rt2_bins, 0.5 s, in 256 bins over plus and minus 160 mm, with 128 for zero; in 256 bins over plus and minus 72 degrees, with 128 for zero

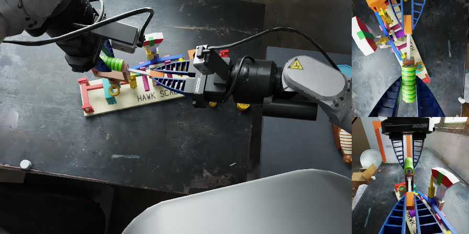R 430 -29 158, 40 89 -24, 91 -41 -1, 14. L 475 72 180, -11 -22 -97, -91 41 1, 24. Camera 126 7 869, 28 -7 -96, -23 -97 0

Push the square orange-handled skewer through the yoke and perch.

0 125 121 128 128 128 128 255 128 128 128 128 128 128 255
